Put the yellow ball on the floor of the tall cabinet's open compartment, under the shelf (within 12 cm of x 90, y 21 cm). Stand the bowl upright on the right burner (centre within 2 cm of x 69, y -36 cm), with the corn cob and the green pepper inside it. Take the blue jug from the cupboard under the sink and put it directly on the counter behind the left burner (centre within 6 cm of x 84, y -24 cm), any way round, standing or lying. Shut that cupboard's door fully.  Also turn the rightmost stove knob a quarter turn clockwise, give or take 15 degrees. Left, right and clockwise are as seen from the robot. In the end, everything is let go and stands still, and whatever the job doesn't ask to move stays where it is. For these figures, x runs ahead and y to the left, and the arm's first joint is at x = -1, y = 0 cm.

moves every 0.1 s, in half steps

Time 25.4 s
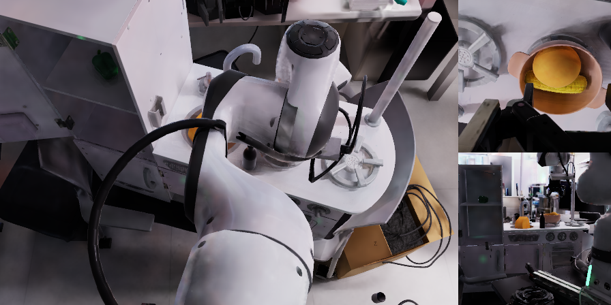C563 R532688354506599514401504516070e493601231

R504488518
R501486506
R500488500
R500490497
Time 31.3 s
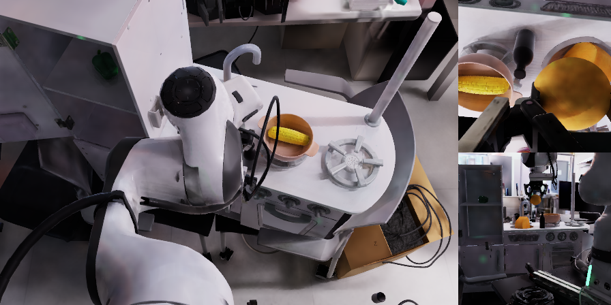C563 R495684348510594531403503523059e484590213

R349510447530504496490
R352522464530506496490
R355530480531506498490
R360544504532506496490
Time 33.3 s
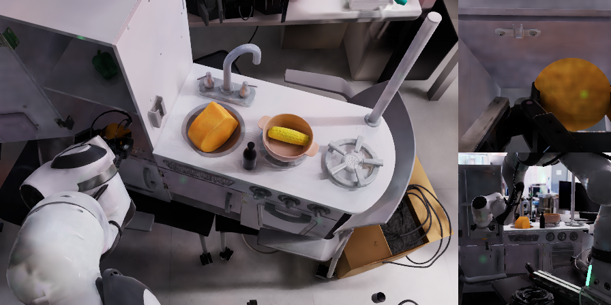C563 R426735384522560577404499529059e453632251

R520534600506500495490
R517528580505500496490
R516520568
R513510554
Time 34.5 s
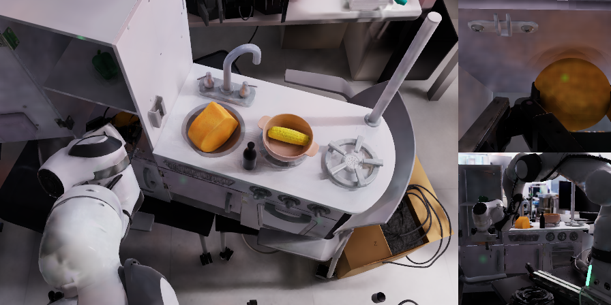C563 R429741396523558578404499529059e455646257

R498496506
R497496500
R500496497
R502496497
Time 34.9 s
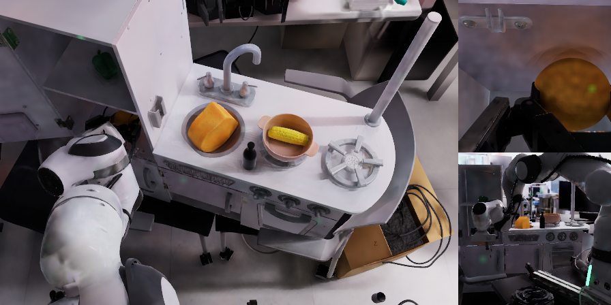C563 R428741397523558579404499528059e455647257

R505498496
R503498495
R502498497
R501498496
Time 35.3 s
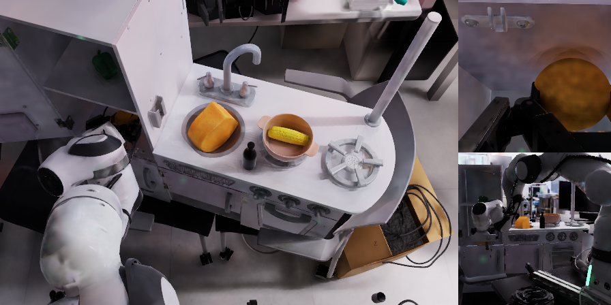C563 R428741397523557579404500529059e455647257

R501498496
R501498496
R501498496
R500496493498500499520
R499494492498500499520
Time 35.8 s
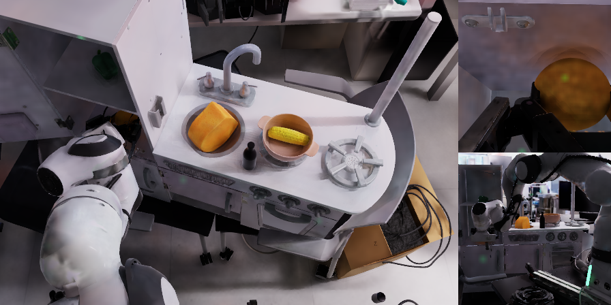C563 R428741397523557578404500529062e455647257

R498492489498500499520
R499492487498500499513
R494474464
R487458442
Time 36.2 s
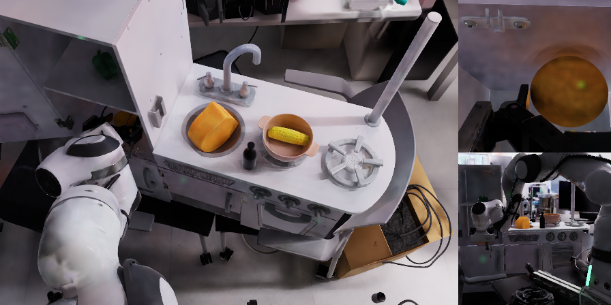C563 R427740396523558578404500528079e454644256

R479432409
R474408384499502502500
R477392366496504502500
R484384356493506503500
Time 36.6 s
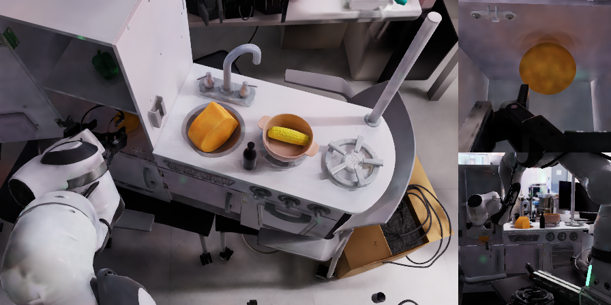C563 R420729384522559578404500527079e452630249

R492378355489508505500
R495380354485510507500
R503372367481508506500
R510364382477508505500
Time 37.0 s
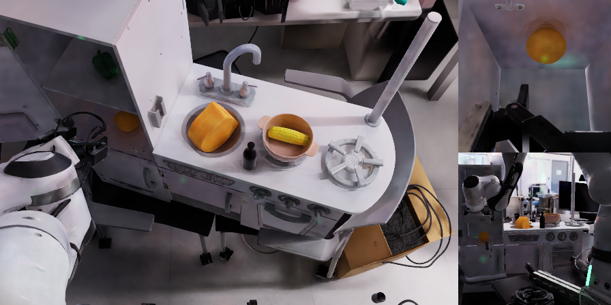C563 R416711367523564573405499531079e454611236

R521352407474508506500
R530346430471506509500
R538342461473506510500
R543344484476506510500
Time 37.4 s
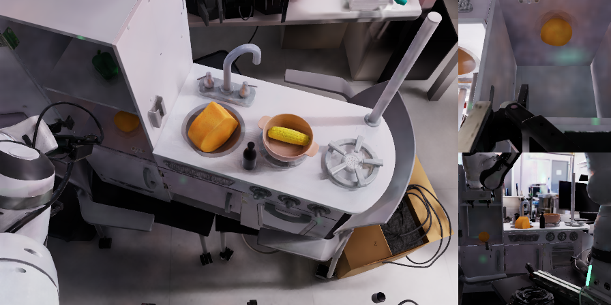C563 R417692358524574563406501535079e461600225

R539362511481504509500
R531380532485502507500
R519412543491502506500
R513438548495502504500
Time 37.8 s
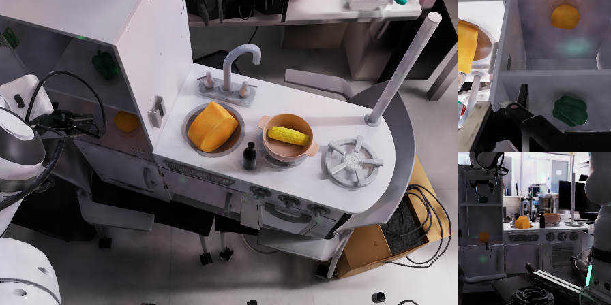C563 R423671358523580555407502537079e465596221

R506466541
R502484536
R500494532
R500496527
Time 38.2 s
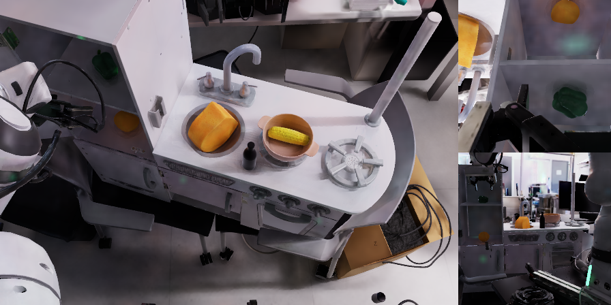C563 R423669360523581554407502537079e465596222

R503496524
R501494516
R499494509
R499496502
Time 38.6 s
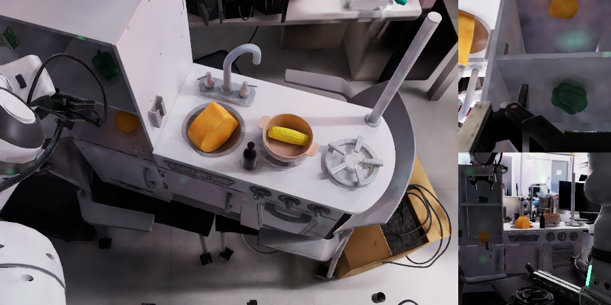C563 R423668363522581554407501537079e465598224

R498498496
R501500496
R501500496
R502500497
R502500497
R502500497
R502500497
R502500497
R502500497
R505500503507490497500
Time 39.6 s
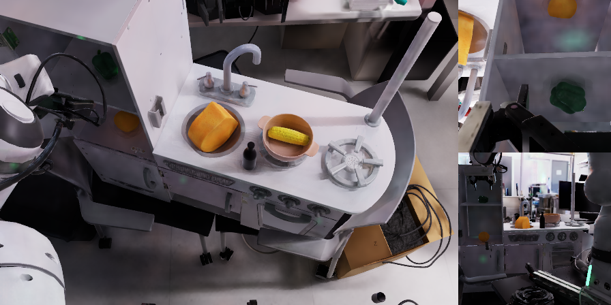C563 R423668363522581554407501537079e465598224

R506502509513478495500
R509504521523462489507
R518504527532452483508
R522504528535444481505
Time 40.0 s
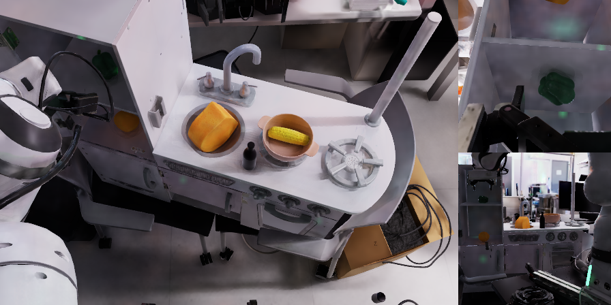C563 R423669368517574565402503521086e467597224

R520506524538442481500
R518510527535442481500
R514514532533444484500
R508524545523458492500
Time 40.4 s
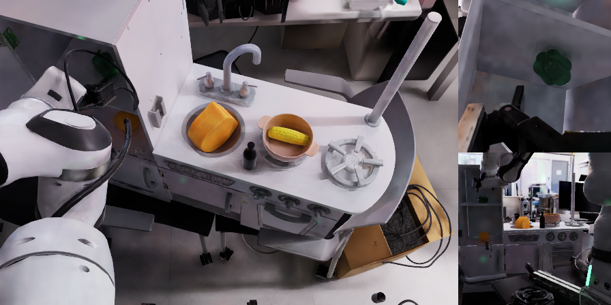C563 R427669374504559580401513495086e469597225

R502536560515470496500
R494542571507482500500
R485540583506488502500
R480540584503490502500
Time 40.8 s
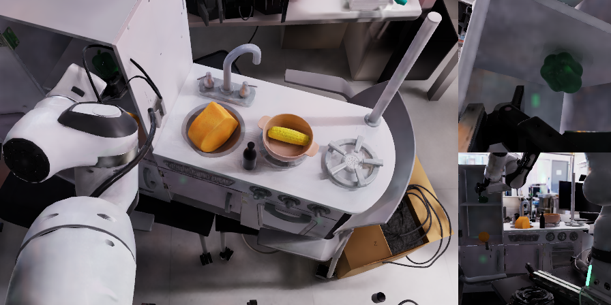C563 R430673381500557582402515490086e470601231

R480538584503492502500
R480536577503492502500
R479534571503492502500
R478534563502492504500
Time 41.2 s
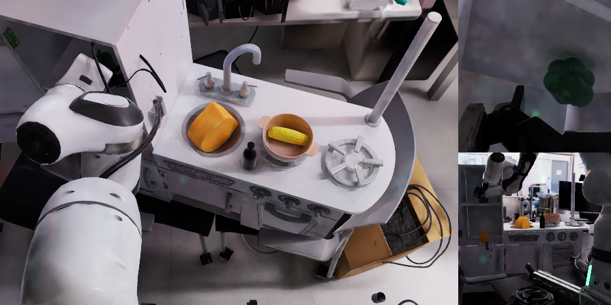C563 R431679391500557582402516490086e469609240

R478532558502492504500
R480528549502492504500
R480522542503492502500
R480516532503492502500
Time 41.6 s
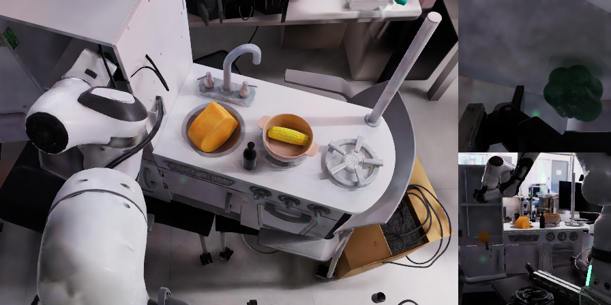C563 R430682397500557582402515489086e469614244

R478512524503492502500
R480508515503492502500
R482508512500492503500
R483506507500492503500
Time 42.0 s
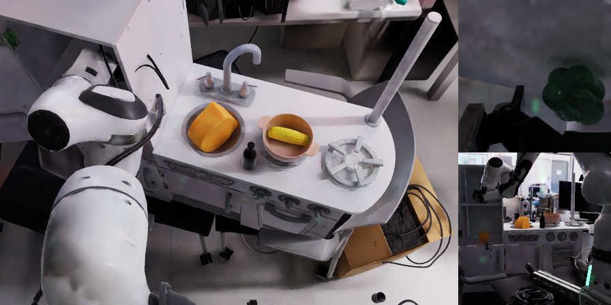C563 R430683399499556583402515489086e468616246

R484506506500492503500
R485506504502494501460
R484506501500494503460
R484504501500494503460
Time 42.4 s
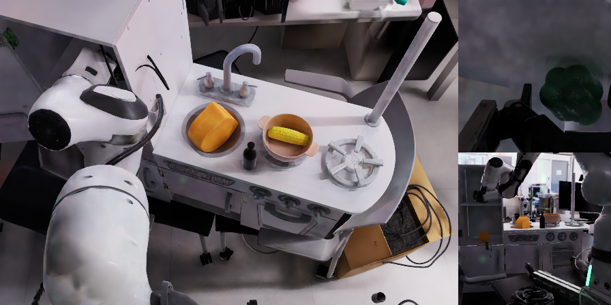C563 R429683399498556583402515488069e469617246

R489504502502496501460
R492502501502496501460
R494502501502496501460
R494502501502498501460
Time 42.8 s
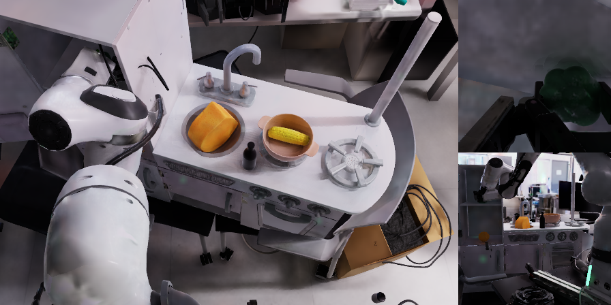C563 R428683399497556583402514487053e469617246

R497502500502498501460
R500502500500498500460
hold
hold
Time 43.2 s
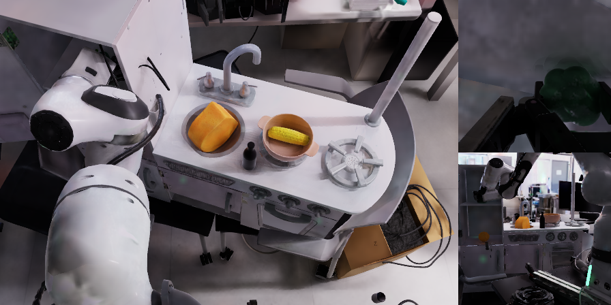C563 R427683399496556583402514486053e469617246

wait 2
R501484471
R500468441
R487458393
R479448350
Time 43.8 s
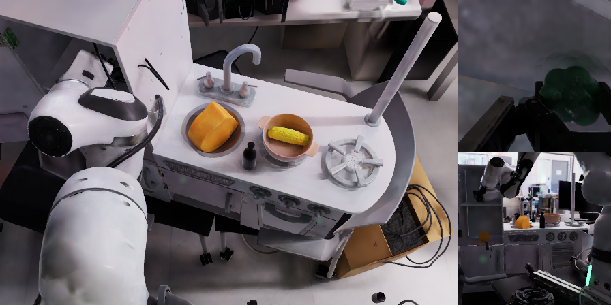C563 R426682397494555583402515483053e468615245

R471448316499508502490
R471452296498510503490
R509462293495528507490
R551470301493548510490
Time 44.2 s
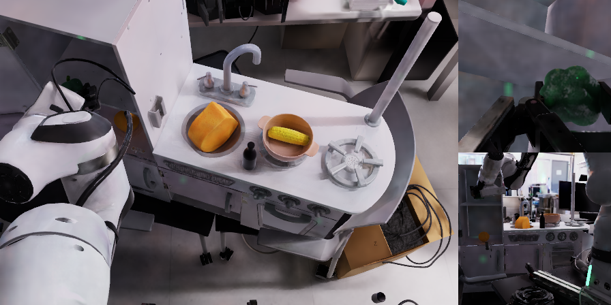C563 R419676373496555583402513486053e466600228

R594478326492564511490
R619484346494572513490
R634490370494576515490
R635494385493576517490
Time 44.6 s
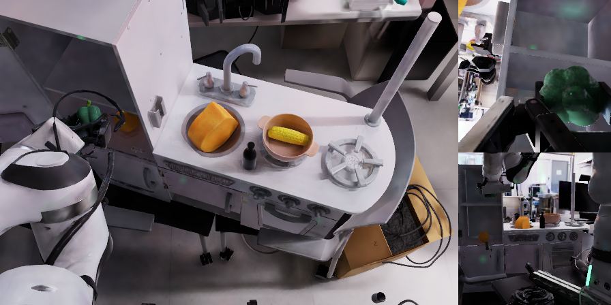C563 R433674356519558579402507518053e469591212

R637496403494576518490
R635496417494576518490
R637496435496576517490
R637498448496576517490
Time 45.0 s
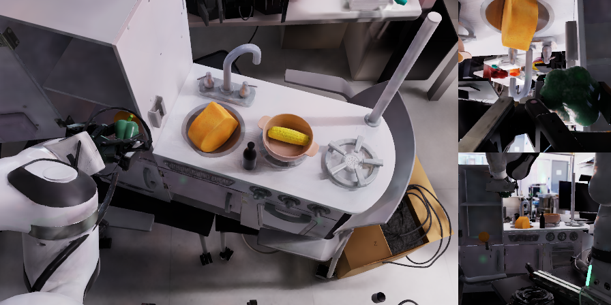C563 R452675348541563566414501552053e472589207

R643498464496576517490
R647498479497578518490
R649496498497578518490
R647500511497578518490
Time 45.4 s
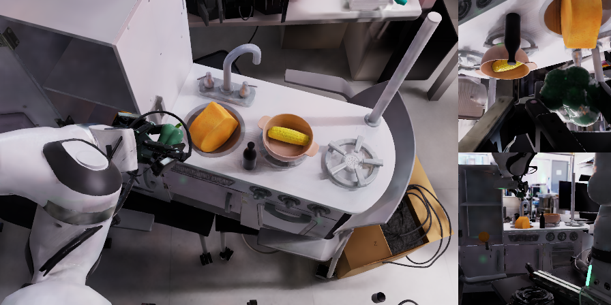C563 R475675345555569546439497579053e474589209

R644506521496576517490
R641510529497576515490
R639510532495578514490
R636510533495578514490
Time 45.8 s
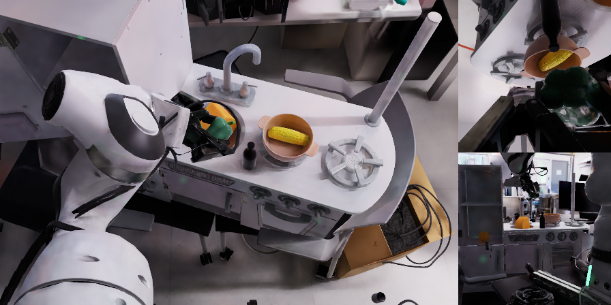C563 R496677348561575526466495594053e474593218

R634510536495578514490
R631508536495578514490
R627514539495576514490
R623518541494574513490
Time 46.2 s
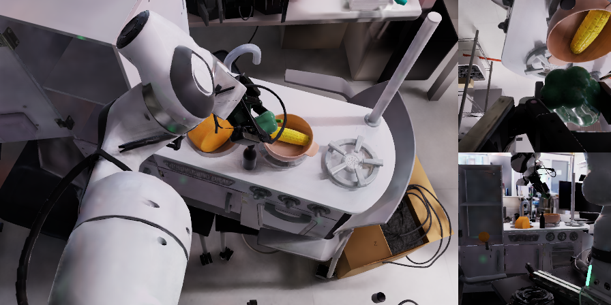C563 R521679352559581498507497600053e476604235

R599546543495564511490
R575570546496554509490
R535594540495536507490
R505602531496522502490
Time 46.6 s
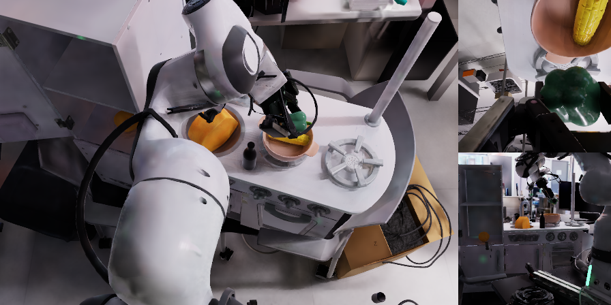C563 R535690358553583484529500596053e481621250

R487594518497514500490
R482580504500512500490
R486560500502510501490
R490548497503508502490
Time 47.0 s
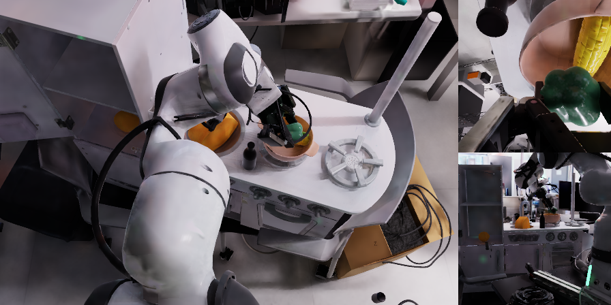C563 R536704360554582481531502595053e482629256

R491534496505508503490
R492528494505508503490
R491516491505508503490
R488508489502508504490
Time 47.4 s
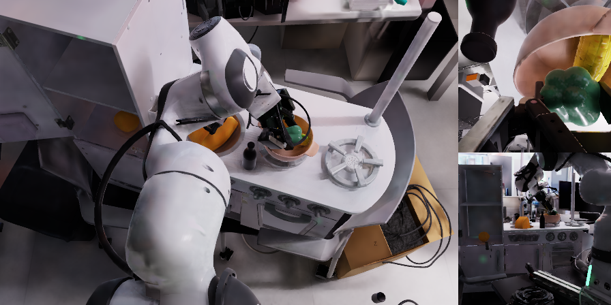C563 R536707360554582481532501595053e482631256

R488506489502506504490
R488506489502506504490
R488506489502506504490
R488506489502506504490
R488506489502506504490
R489506487502504504490
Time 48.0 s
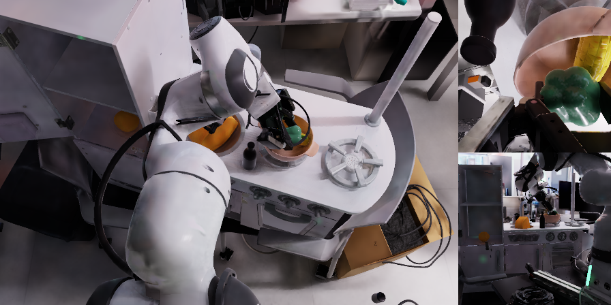C563 R536708360553582481533500594053e482631256

R491504489
R491504491
R493502493
R495500497
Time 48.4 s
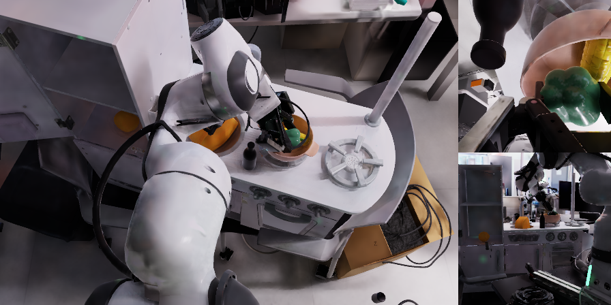C563 R535708359552583481535500594053e482629256

hold
R499496502
R500494503
R502494504
